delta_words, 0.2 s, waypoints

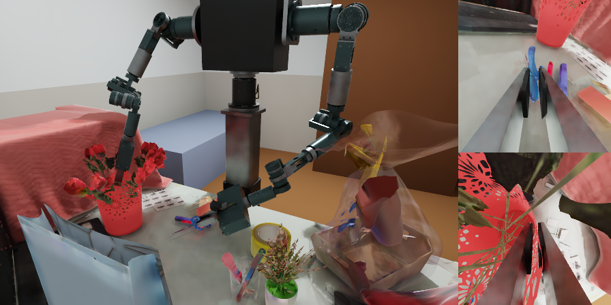R -395 427 870, -29 94 -16, -33 6 94, 5. L -89 510 747, -89 45 3, -8 -24 97, 9. Base. Head 0 58. Camera 569, 0 34 94, 100 0 0

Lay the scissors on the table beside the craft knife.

R away 1 tipaway 0 close 5 L right 1 down 16 open 19 B500500501 E500500
